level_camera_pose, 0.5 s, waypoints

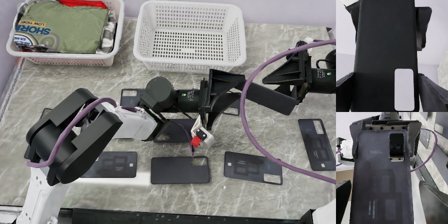R 235 495 315, -96 18 21, 17 98 -3, 86. L 168 501 315, 97 -18 -14, 18 98 -1, 76. Camera 702, 0 89 46, 100 0 0
R559624329404518521517598497086 L542625329597482486518598499076

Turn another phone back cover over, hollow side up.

R558623329404518521518598497086 L542625329597482486518598499063
